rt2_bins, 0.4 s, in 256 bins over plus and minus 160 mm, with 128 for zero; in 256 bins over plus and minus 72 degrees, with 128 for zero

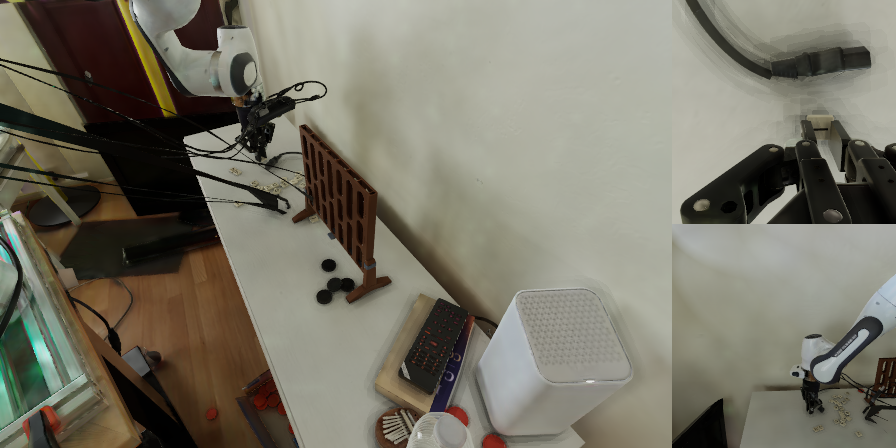R 643 205 20, 0 0 -100, -100 -8 0, 18. Camera 182 -580 568, 50 52 -69, 69 -72 -3

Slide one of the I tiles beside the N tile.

0 71 162 123 128 128 123 255
